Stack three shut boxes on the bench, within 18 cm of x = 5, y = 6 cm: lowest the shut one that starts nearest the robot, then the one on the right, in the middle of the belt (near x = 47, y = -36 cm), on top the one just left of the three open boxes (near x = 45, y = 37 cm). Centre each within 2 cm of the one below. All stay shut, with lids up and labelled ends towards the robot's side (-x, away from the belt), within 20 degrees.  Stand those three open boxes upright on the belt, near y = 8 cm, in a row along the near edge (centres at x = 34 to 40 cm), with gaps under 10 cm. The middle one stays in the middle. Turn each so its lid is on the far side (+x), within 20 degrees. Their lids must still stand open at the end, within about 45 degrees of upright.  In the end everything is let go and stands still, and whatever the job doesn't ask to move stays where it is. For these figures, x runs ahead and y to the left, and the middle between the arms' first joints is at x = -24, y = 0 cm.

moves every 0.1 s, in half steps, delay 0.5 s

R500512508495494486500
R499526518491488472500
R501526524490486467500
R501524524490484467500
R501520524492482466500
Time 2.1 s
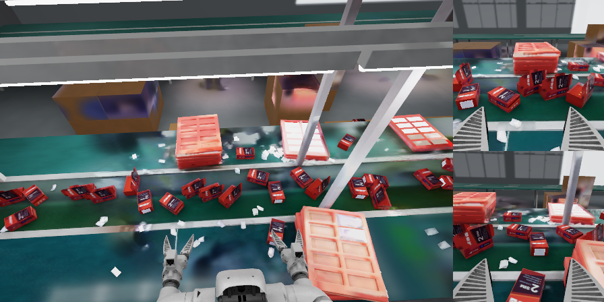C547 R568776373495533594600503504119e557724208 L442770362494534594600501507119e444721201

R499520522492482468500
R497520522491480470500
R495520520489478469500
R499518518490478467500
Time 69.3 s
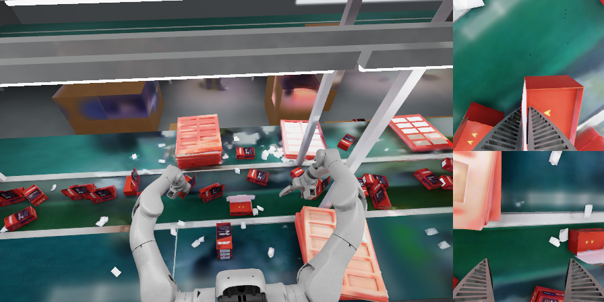C547 R592786425478597506402478500118e609676345 L427804450502595531414486549003e429679354

L493512476498462494498
L495512478498462494498e474518493
L497510482498462494498
L495514480496462494498
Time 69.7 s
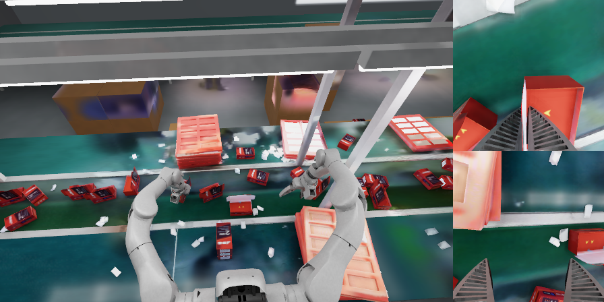C547 R592786425478597506402478500118e609676345 L426806445498595530403491523003e424679353

L497510484498462494498
L497508488500462494498
L498508490500462494498
L498508490498462494498
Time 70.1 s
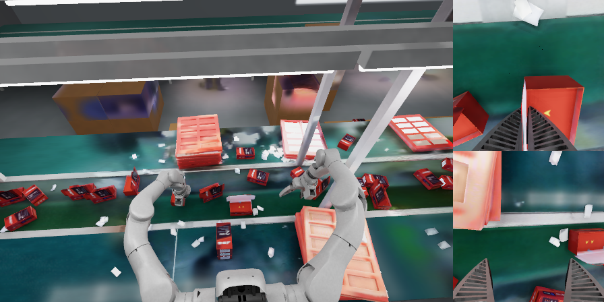C547 R592786425478597506402478500118e609676345 L425807440494596528400495495003e420682352

L500506490498460496498
L498506492500460496498
L504506492502462496498e492518498
L500508490500462496498
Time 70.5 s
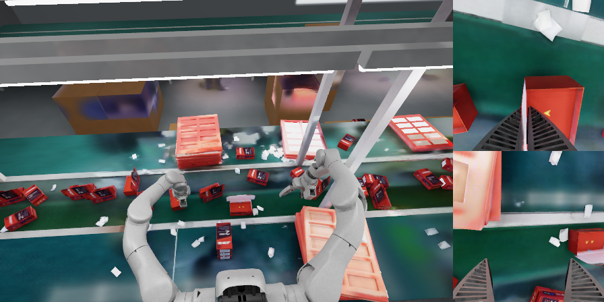C547 R592786425478597506402478500118e609676345 L424809436490596525405499469003e418685351

L501512486500460494498
L500508492500460496498
L502506492500460496498
L504506494502460496498
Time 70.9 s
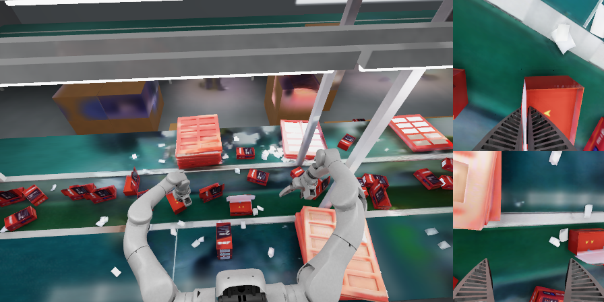C547 R592786425478597506402478500118e609676345 L425809435486597522418501443003e418687351

L504506494502462496498
L506506494502462496498e525500511
L506506494502460498498e531498514
L506496506504462498498
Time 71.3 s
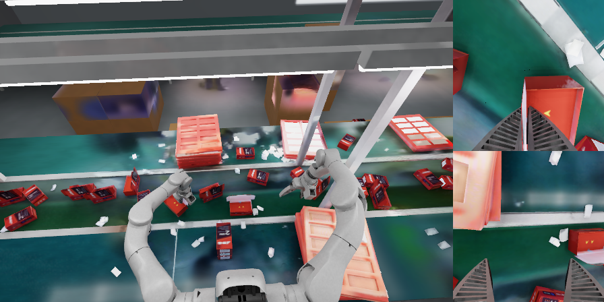C547 R592786425478597506402478500118e609676345 L425810432483597518437503422003e418689351

L506500502504462498498
L504508496502460498498
L506508496502460498498
L506510496502460498498
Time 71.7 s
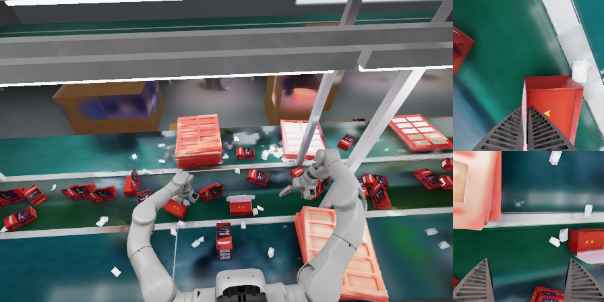C547 R592786425478597506402478500118e609676345 L425812431480597514461506408003e421691352

L506514494502474498498e538502510
L506518494500490498498e528498507
L506504510504496500498
L506506508502496500498
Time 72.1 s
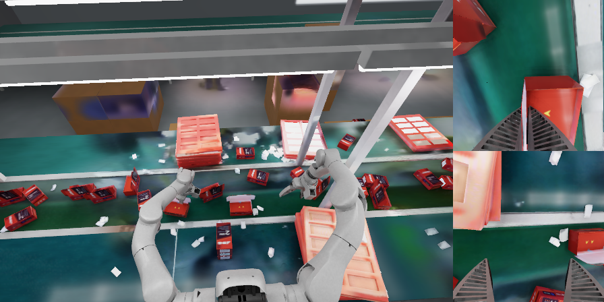C547 R592786425478597506402478500118e609676345 L426811432478597511488509401003e427692355

L506510500500494500498
L506514498
L508514496500496498498
L508510496
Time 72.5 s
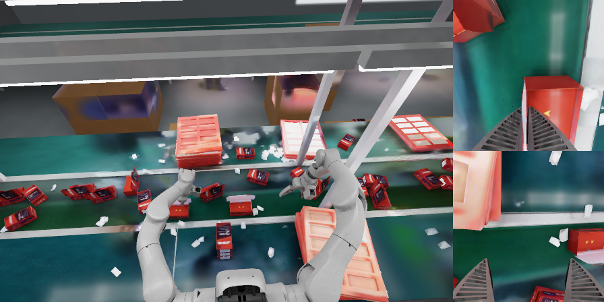C547 R592786425478597506402478500118e609676345 L427814431477597509500510400003e433694356

L506506498e514496503
L506504500e514494503
L508494508
L508496506
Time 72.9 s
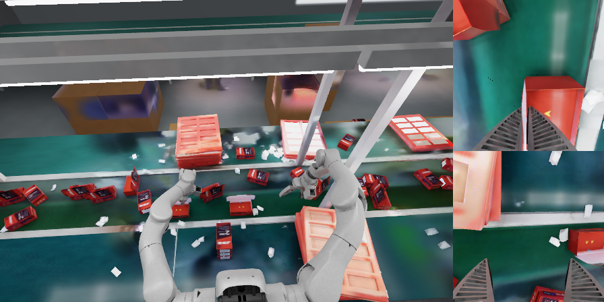C547 R592786425478597506402478500118e609676345 L427816431477597509503510401003e435695357

L506498504
hold
hold
hold
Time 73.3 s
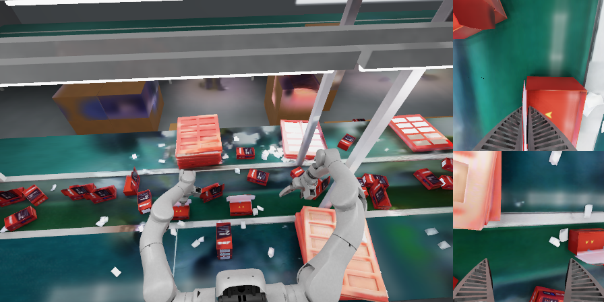C547 R592786425478597506402478500118e609676345 L427817431477597508504509401003e436695357

hold
L502500500500500500538
L502500500500500500538
L500500500500498500525
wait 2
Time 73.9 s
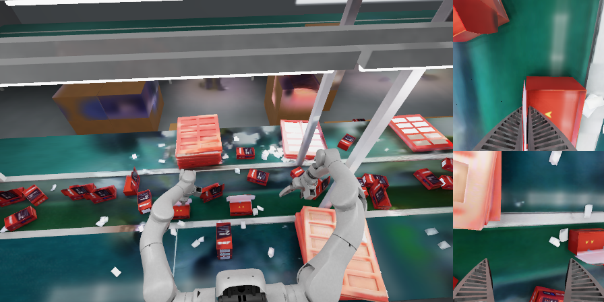C547 R592786425478597506402478500118e609676345 L428817431477597509504510401003e436694357

hold
hold
L508474500
L514448505
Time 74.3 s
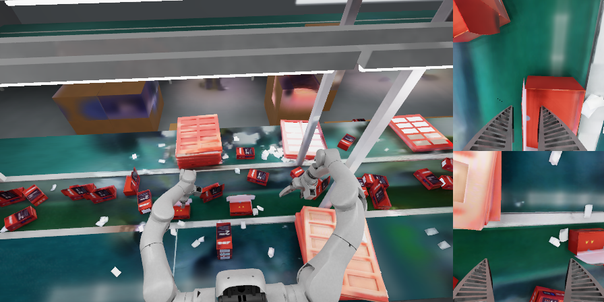C547 R592786425478597506402478500118e609676345 L428817432477597509504510401038e437694357

L515418513
L517402515
L521398517
L521398517504498502500
L521426513513492515524e522442497
L517454511523488523524e536454498
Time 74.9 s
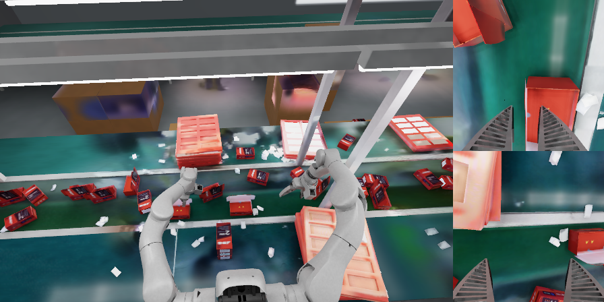C547 R592786425478597506402478500118e609676345 L430808432477597508505509401038e436689357

L537458512527484519512
L547456512529480511500
L556472511520480493500
L554486509513482477500
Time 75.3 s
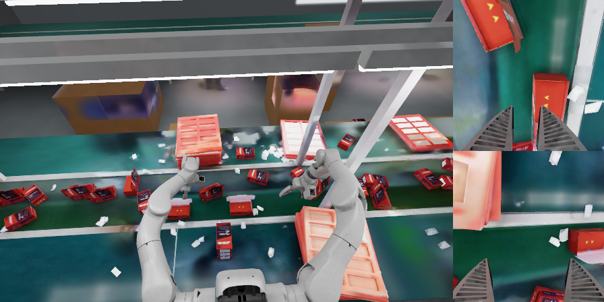C547 R592786425478597506402478500118e609676345 L434791434473596510508513401050e438679356

L542500508506486468500
L534510506500488466500
L540512510498490466500e474504497
L541512512495492470500e488506499
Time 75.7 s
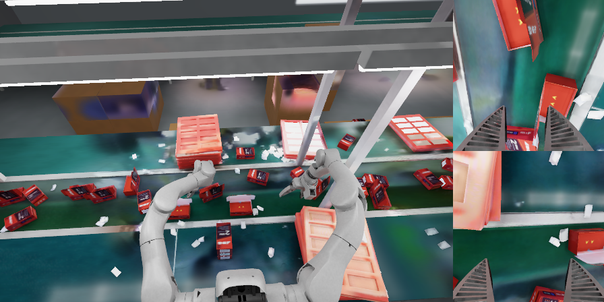C547 R592786425478597506402478500118e609676345 L444784436465591523519531407061e442674356

L533504514497496478500
L528510507498498490500
L526512505502498498500
L526510503
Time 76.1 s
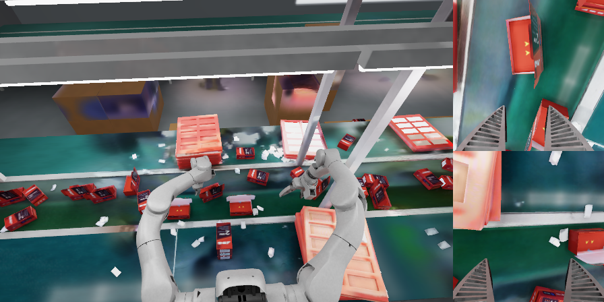C547 R592786425478597506402478500118e609676345 L454784438486597522535525410061e437675356

L520510503500498502500
L518506503e530502503
L514506501
L510500506502500502500
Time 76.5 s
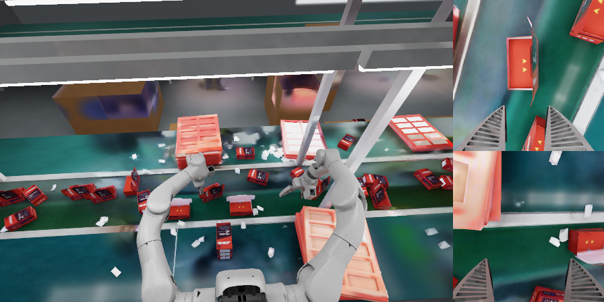C547 R592786425478597506402478500118e609676345 L460785440494597522539522411061e438676356

L510500506
L510502504
L508504504502498502500
L506504504
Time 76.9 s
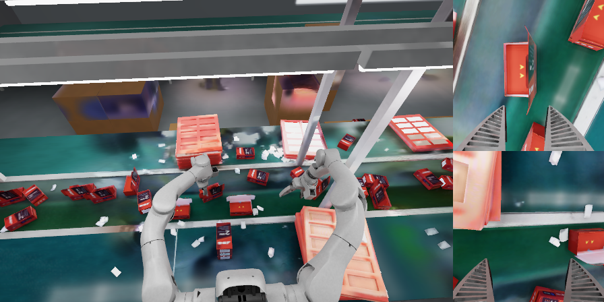C547 R592786425478597506402478500118e609676345 L464787440493598521540522411061e442677357

hold
hold
hold
hold
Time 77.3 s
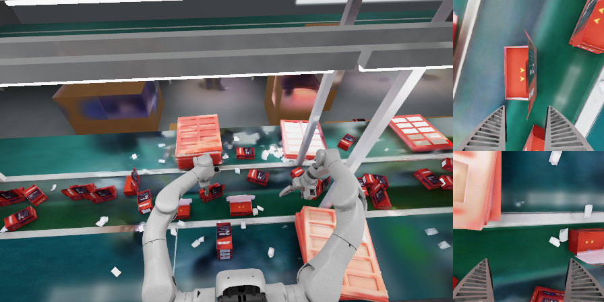C547 R592786425478597506402478500118e609676345 L466787441492597522540523412061e444677357

L498526502
L500554504
L504572494
L509574488
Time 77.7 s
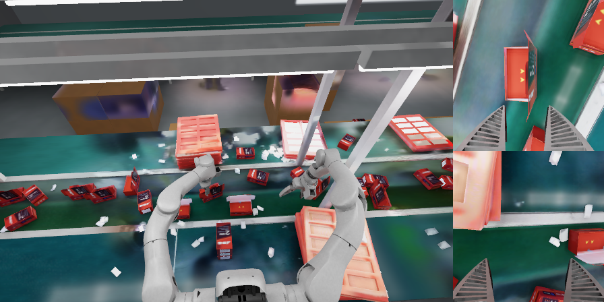C547 R592786425478597506402478500118e609676345 L466787441492597522541523412061e445679357

L509564486
L506566490
L504572498
L502552498
L500538502500502500493
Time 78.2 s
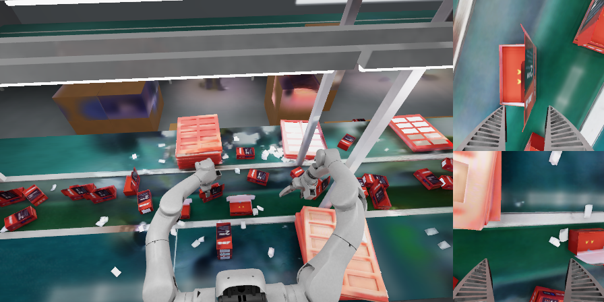C547 R592786425478597506402478500118e609676345 L467799441492597523541524412061e447685358

L498536510500502500493
L498534508500502500484
L502530502500502500488
L500516502500500500460
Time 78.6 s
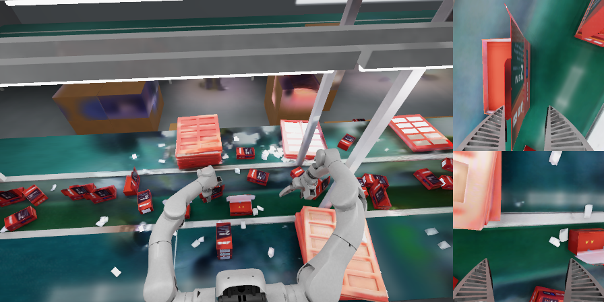C547 R592786425478597506402478500118e609676345 L467811440492597522541523412061e449692358

L500506502500500502460
L500500500500502502480
Le492502500
hold
